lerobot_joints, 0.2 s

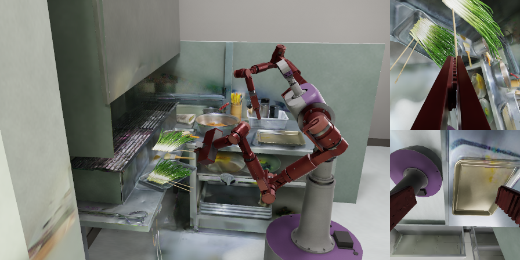R joints 79 32 -32 -115 126 98 50, 339 -413 207, -30 -1 -95, 2 -100 1, 92. L joints 10 101 -94 -109 -30 106 -26, 681 255 220, 59 -63 -50, -20 -71 67, 0. Base. Camera 524 1796 897, 10 -93 -34, -99 -11 0
{"right_j1.pos": 78.7, "right_j2.pos": 32.5, "right_j3.pos": -32.4, "right_j4.pos": -115.3, "right_j5.pos": 125.8, "right_j6.pos": 98.3, "right_j7.pos": 49.8, "right_grip.pos": 100, "left_j1.pos": 9.6, "left_j2.pos": 100.8, "left_j3.pos": -94.3, "left_j4.pos": -109.5, "left_j5.pos": -30.0, "left_j6.pos": 105.9, "left_j7.pos": -25.8, "left_grip.pos": 0, "forward.pos": 0.0, "left.pos": 0.0, "turn_left.pos": 0.0}

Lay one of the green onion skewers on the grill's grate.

{"right_j1.pos": 78.7, "right_j2.pos": 32.5, "right_j3.pos": -32.4, "right_j4.pos": -115.3, "right_j5.pos": 125.8, "right_j6.pos": 98.3, "right_j7.pos": 49.8, "right_grip.pos": 100, "left_j1.pos": 5.8, "left_j2.pos": 101.4, "left_j3.pos": -86.0, "left_j4.pos": -100.3, "left_j5.pos": -29.8, "left_j6.pos": 96.8, "left_j7.pos": -32.8, "left_grip.pos": 0, "forward.pos": 0.0, "left.pos": 0.0, "turn_left.pos": 0.0}
